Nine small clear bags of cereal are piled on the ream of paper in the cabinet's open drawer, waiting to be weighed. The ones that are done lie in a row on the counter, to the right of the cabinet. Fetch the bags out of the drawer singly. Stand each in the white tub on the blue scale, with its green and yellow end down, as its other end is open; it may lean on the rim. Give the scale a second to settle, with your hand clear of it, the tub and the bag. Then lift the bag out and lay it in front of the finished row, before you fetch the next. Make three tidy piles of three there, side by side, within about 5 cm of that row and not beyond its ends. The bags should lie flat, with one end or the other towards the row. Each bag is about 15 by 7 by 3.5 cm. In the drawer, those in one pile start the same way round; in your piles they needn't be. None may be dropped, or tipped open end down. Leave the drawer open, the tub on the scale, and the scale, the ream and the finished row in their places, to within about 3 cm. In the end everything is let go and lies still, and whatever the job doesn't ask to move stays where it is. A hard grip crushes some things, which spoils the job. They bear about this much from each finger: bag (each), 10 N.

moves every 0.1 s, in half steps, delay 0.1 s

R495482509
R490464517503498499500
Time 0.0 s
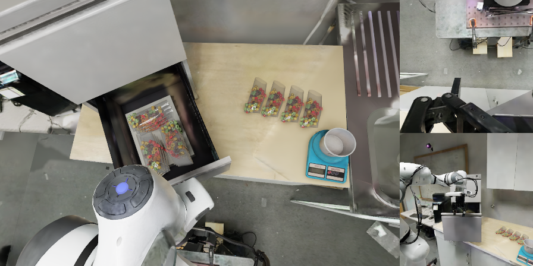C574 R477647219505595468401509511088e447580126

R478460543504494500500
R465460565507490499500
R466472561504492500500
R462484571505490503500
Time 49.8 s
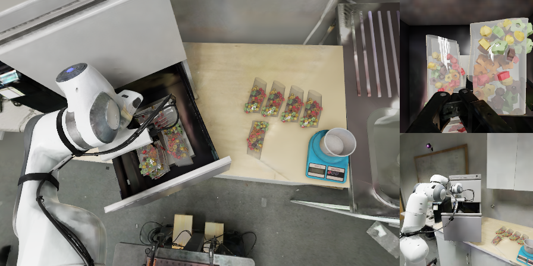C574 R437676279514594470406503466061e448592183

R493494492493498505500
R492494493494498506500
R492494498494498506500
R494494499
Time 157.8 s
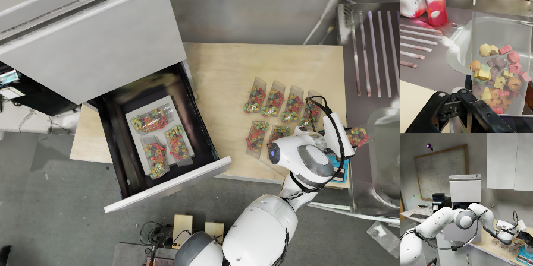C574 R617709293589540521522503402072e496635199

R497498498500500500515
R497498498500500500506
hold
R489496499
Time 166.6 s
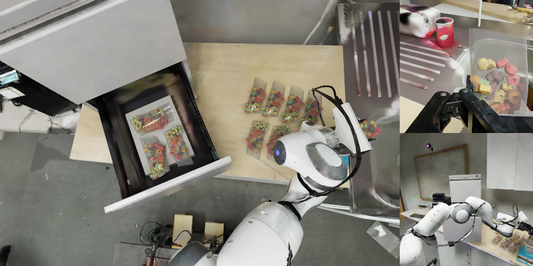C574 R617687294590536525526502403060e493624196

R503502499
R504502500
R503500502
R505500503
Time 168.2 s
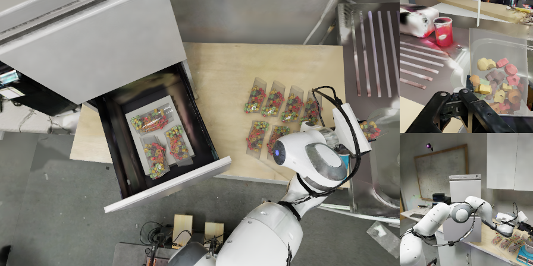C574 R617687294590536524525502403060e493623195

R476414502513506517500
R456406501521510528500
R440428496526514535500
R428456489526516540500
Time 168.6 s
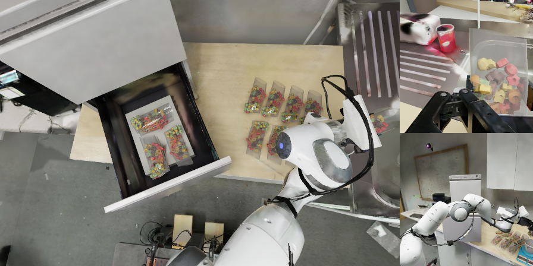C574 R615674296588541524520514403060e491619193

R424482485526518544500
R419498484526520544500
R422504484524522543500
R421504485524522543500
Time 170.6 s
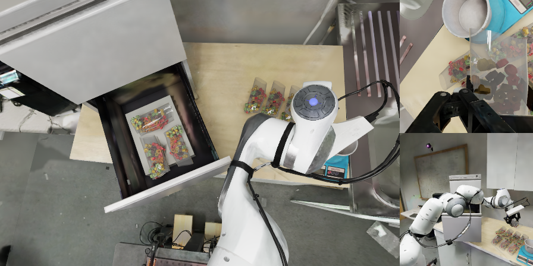C574 R571683297532594513420534450060e487609188

R453520510510544535500
R455520511510544535500
R454520513507544536500
R454520513505544535500
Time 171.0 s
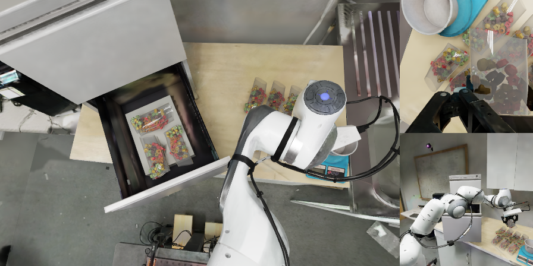C574 R563687298517598511407519470060e488611190

R454522513504544534500
R454524513502546533500
R454526513499546534500
R454526513498546536500
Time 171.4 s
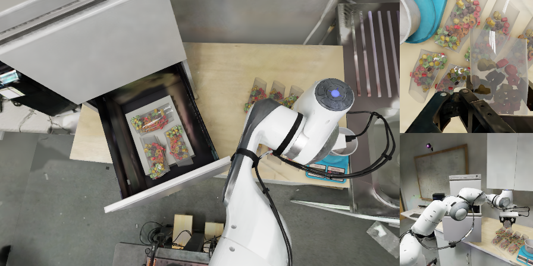C574 R555692299501600509400502491060e489616192

R453528515496546535500
R452532516495544534500
R450544515493544533500
R448556514491542532500
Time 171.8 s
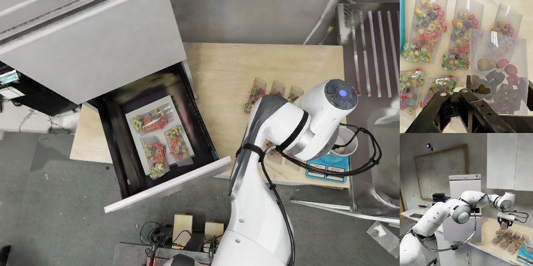C574 R547698300485599508402485513060e491621195

R464544512493532524500
R469552506494522515500
R471558498497516510500
R472556496497512505500
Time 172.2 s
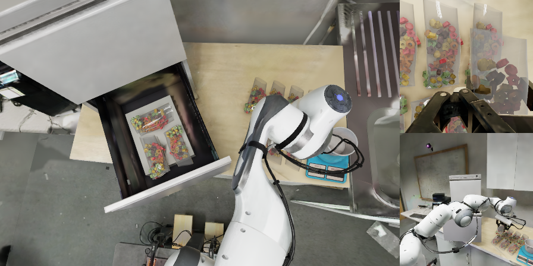C574 R542708301476597507406475525060e493626197

R468562487499508502500
R468560480500506500500
R471550474
R472540473
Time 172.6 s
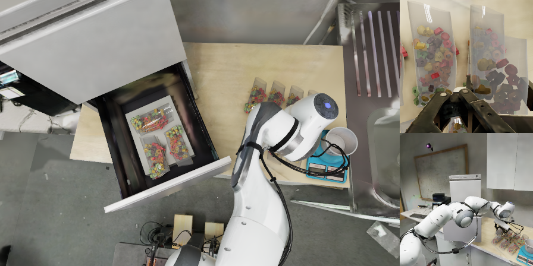C574 R538719300475597507407474527060e493626197

R476526473
R481514473
R482508474
R487500479
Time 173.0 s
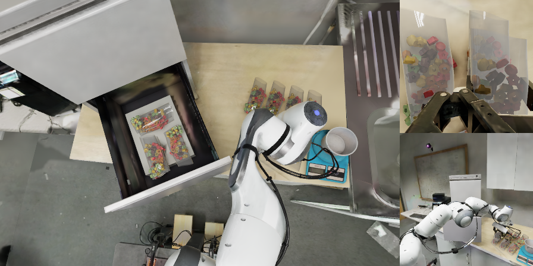C574 R536726299475597506407474527060e493626197

R487498481
R488498484
R490500485
R489500487
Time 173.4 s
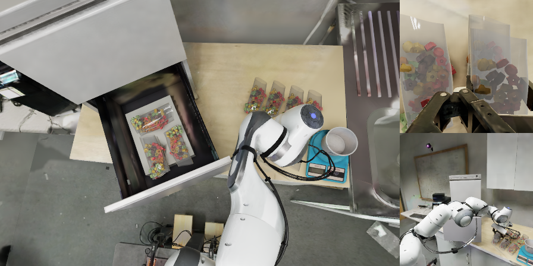C574 R535728298475597506407474527060e493625196

R491500488
R492496489
R494492490
R494488490
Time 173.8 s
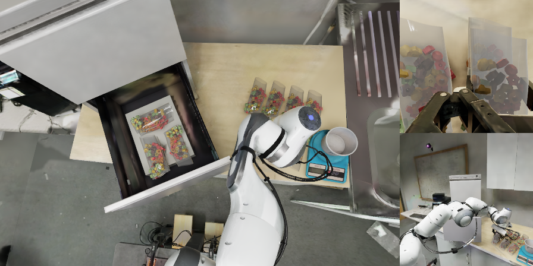C574 R534730297475597506407474527060e493625196

R496488491
R494488490
R493490492
R495494493
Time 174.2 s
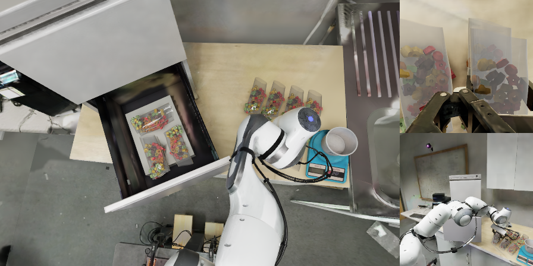C574 R534728297475597507407474528060e493623195

R496498495
hold
hold
R500502504
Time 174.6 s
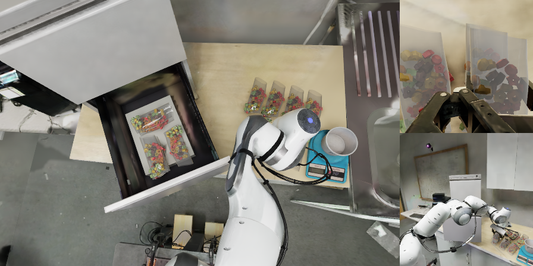C574 R533728296475597507407474528060e492621194

R502502505
R503500504
R503502504
R503502504
R503502504
R503502504
R503502504
R503502504
R503502504
R503502504
R503502504
R503502504
hold
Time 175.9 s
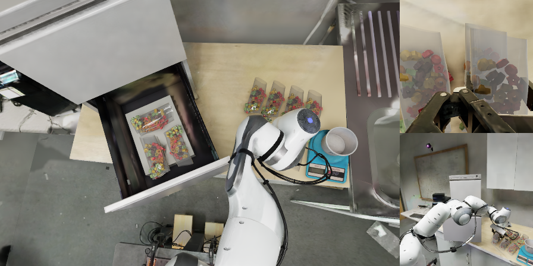C574 R533728296475597507408474528060e492622194

hold
hold
hold
hold
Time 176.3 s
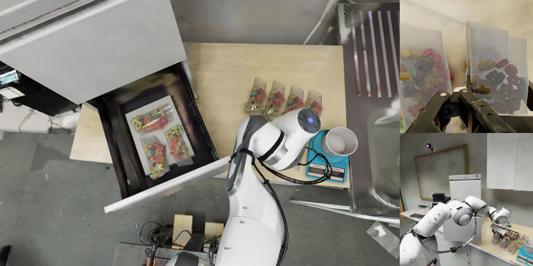C574 R534728296475597508408474528060e492622195

hold
R498498499500500500514
R497498498499500502514
R497498496499500502512
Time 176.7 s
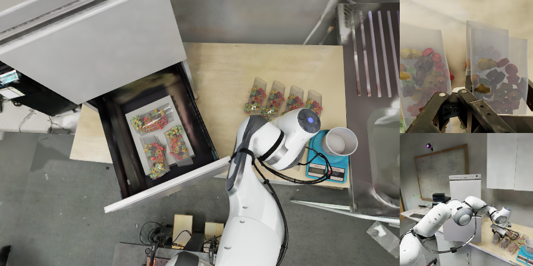C574 R534728297475597508408474528072e492622195

hold
R497500496
hold
hold
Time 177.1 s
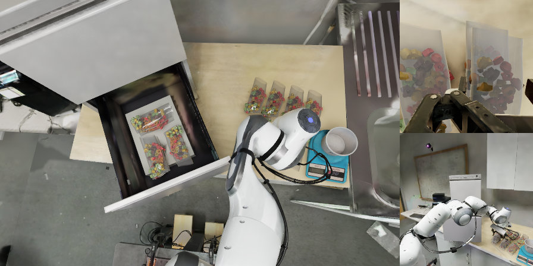C574 R534728296475597507408474528075e492622195

hold
hold
hold
R505476498
R510454499
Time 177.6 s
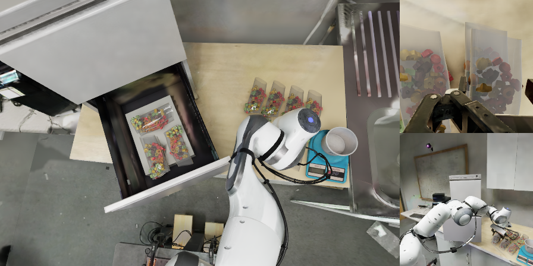C574 R533728296475596507408474528075e492622195

R511422497499498497500
R507398495497496496500
R494372494493494492507
R484356496490492490507
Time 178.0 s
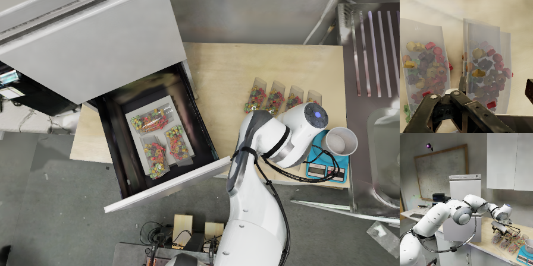C574 R535716297475596507407474527075e491619194

R469348498487488486506
R460348498486486480500
R454352497484484480500
R450356495484482480500
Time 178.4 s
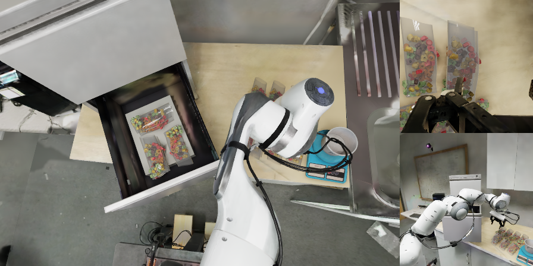C574 R527692298478598500405479522082e485614194

R442364493484482480500
R439370491484480480500
R433388488484480480500
R427402487486480480500
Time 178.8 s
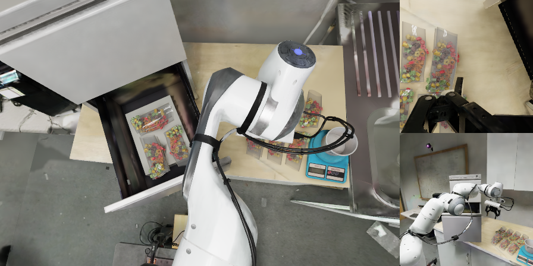C574 R515671298485598491402486513082e478610195

R428426485487482481500
R432444482487482483500
R444458482488486484500
R441470478488486484500
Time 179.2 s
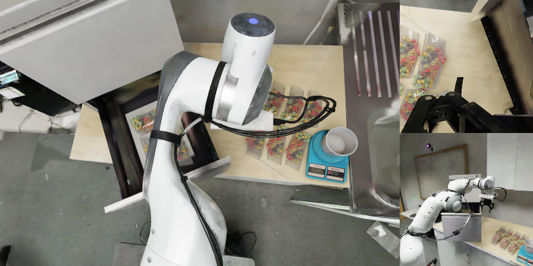C574 R502661297491598484400492503082e471607196

R437476478490486485500
R438482476489486487500
R432490471489484487500
R427496466489484487500
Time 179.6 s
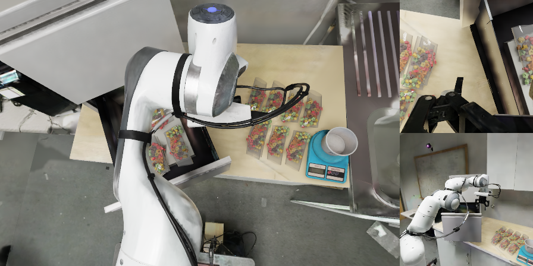C574 R490658295496598479400495496082e466605196

R433502464489486487500
R430508461489486487500
R430512458489484487500
R436514459491484488500
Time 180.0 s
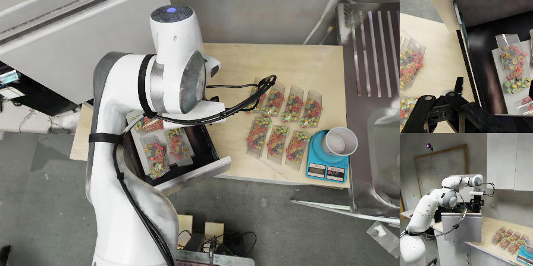C574 R477659293499596474401496489082e461602195

R434520458491484488500
R434524458492484486500
R442526460493486487500
R441532462493486487500
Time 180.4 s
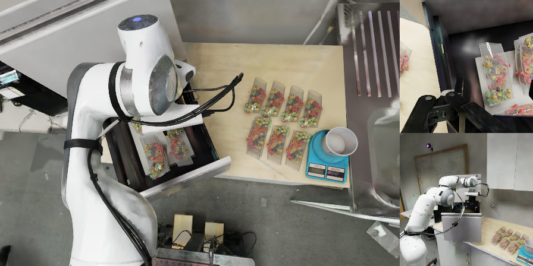C574 R465662288503595468402497481082e457600193

R440536464495486488500
R446538470497486489500
R444542469497486489500
R443546468497484489500
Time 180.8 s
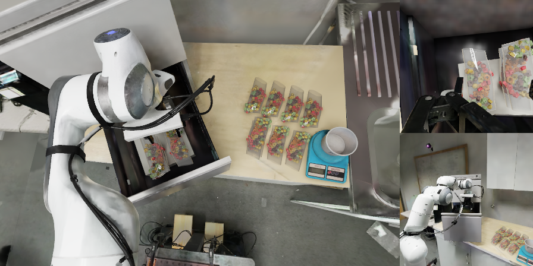C574 R453667284507593463403497475082e453598191

R450544470499486490500
R450550470499486490500
R454552472500486491500
R460552473500486491500
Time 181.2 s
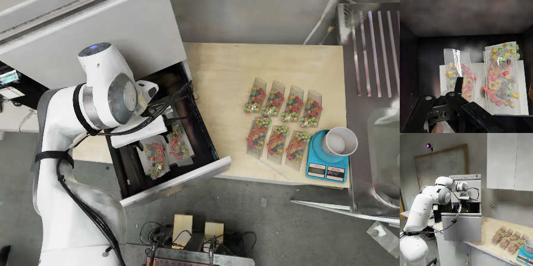C574 R443674280510591460405497469082e450597191

R477538480502490492500
R488536484504492493500
R499534490504494493500
R502536492504496493500
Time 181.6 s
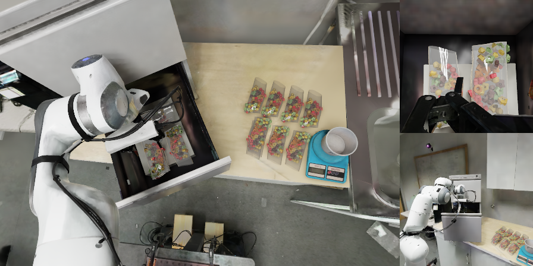C574 R438680278511590458406496466082e449597191

R501534494507496492500
R500530496507496492500
R501528498507496492500
R501524498506496494500
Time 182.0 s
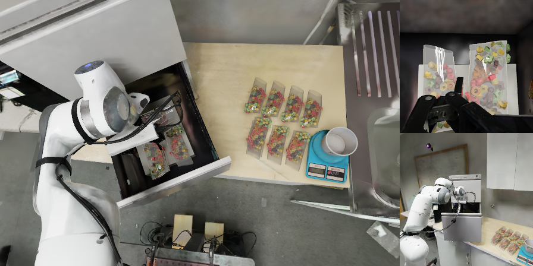C574 R437684276512590458406496465082e449597191

R503524499506496494500
R503524499506496494500
R503522502506496494500
R503518502506496494500
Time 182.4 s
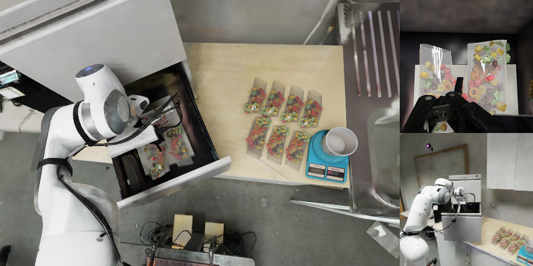C574 R436686276512590458407496465082e449597191

R505514503506496494500
R507510504506496494500
R509510505506496494500
R509510505506496494500
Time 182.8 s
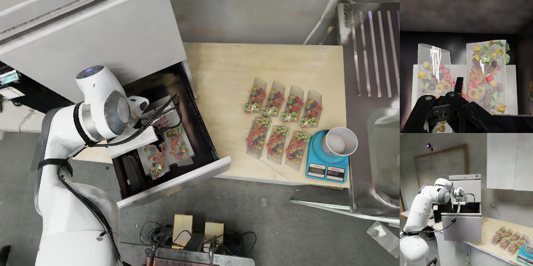C574 R436687276513590458407497464082e448597191

R505508503506498494500
R503504499
hold
R502494497
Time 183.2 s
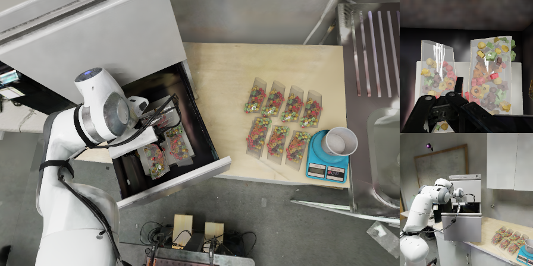C574 R436689277515590460407499463082e448597191

R502492497
R504494497
hold
hold
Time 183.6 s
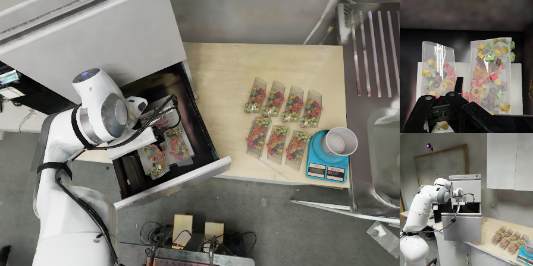C574 R437688276516591461407500463082e448597190

hold
hold
hold
hold
hold
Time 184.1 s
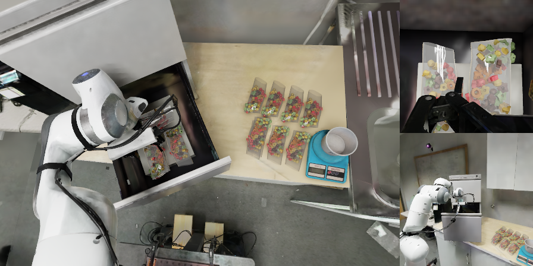C574 R437688276516590461407500463082e448596190

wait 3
R496510503
R496520503
R494530503
R494538503
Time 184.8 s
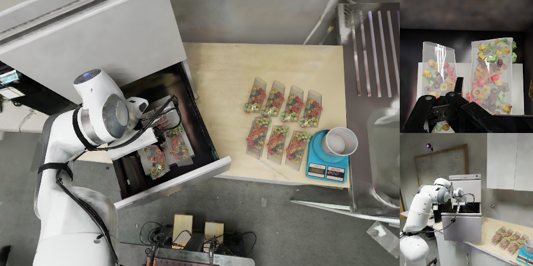C574 R437689276516591461407500463082e448597190

R496544503
R498548503
R498548503
R498546503
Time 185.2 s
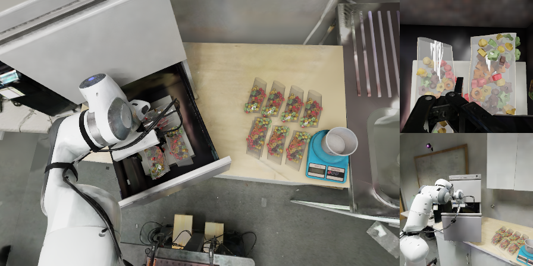C574 R436695276515591461407499463082e448598191

R498540503
R499534502
R501530503
R500526504
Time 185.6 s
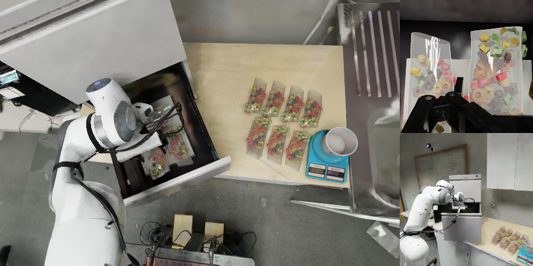C574 R436701276515591460407499463082e449599193

R500520504
R498516503
R498510503
R498508503
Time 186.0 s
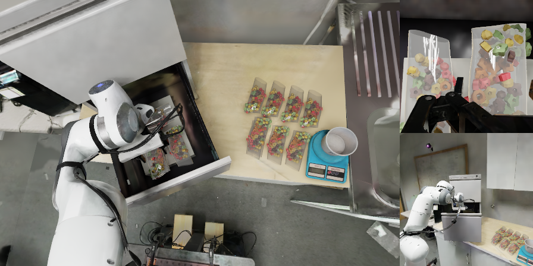C574 R436702276515591460407499463082e449599193

R500504504499502497479
R500504504499502497479
R498504503498502499481
R498502503500500500491
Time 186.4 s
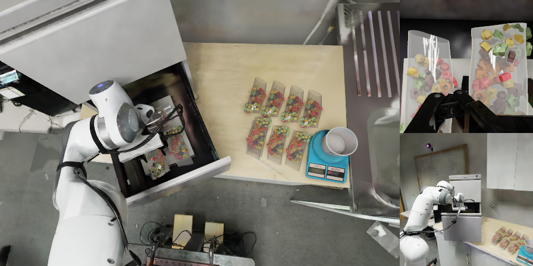C574 R437703276515591460407500464061e449599193

R498500503
R497500505
R498488503
R498476503
R499454502
R501434498
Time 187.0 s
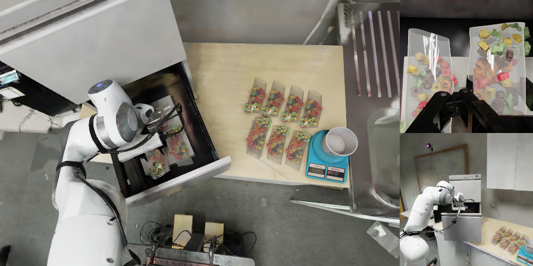C574 R436702277515591461407500464060e448599193

R501400494
R500374491
R498396487
R496428486
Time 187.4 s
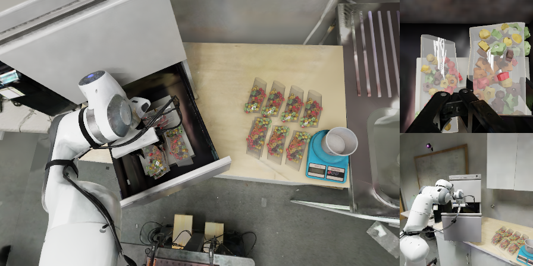C574 R437689279517591462406502465060e448598192

R495464484495498504500
R495484481494498506500
R496492482494498506500
R495492484494498506500
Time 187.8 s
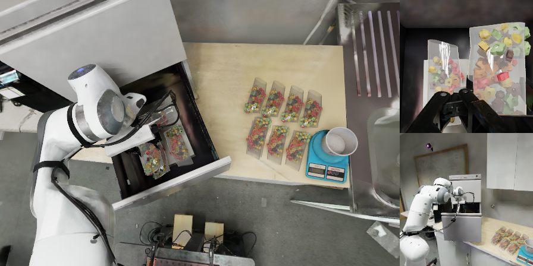C574 R437685278517591462406503465060e447597191

R496492486494498506500
R499492490
R501492494
R501492498
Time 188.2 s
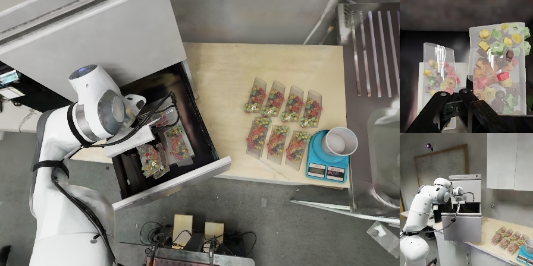C574 R436685277515590460407500464060e447597190

R503494499
R501496498
hold
hold
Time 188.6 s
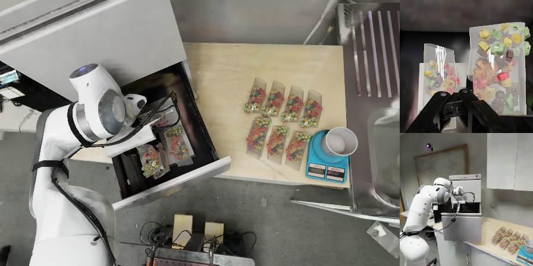C574 R436684277515590460407499464060e448597190

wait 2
R507468504504502497500
R513432510506504494500
R536402525514510487500
R556386539520516481500
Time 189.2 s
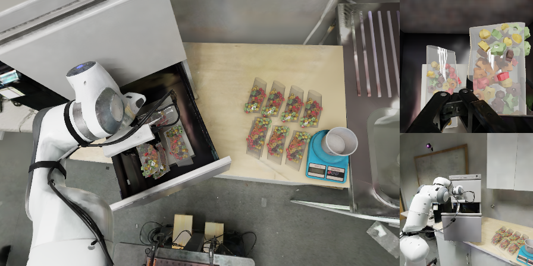C574 R438678277515591461406501465060e448595189

R576392548525522475500
R588404552527526472500
R595418551527528469500
R598426551526530466500
